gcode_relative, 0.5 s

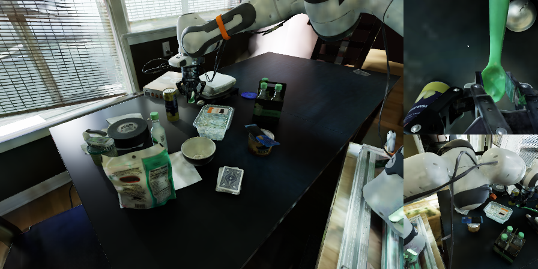R 751 -126 68, 0 4 -100, -82 -57 -2, 32. Camera 192 502 480, 51 -63 -59, -79 -61 -4

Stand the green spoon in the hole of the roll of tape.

G91 G1 X23.9 Y54.8 Z63.3 A9.3 B0.0 C-16.4 S0.0
